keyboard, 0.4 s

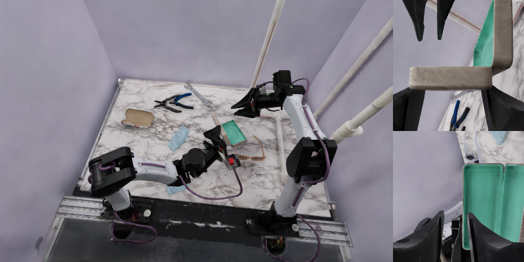R 171 649 527, -85 47 24, 39 87 -32, 29. L 113 689 430, 71 -7 70, 40 86 -32, 66. Camera 923, 1 84 54, 100 -2 0

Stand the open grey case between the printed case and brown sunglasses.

R> x1 L> a1 f1 x40
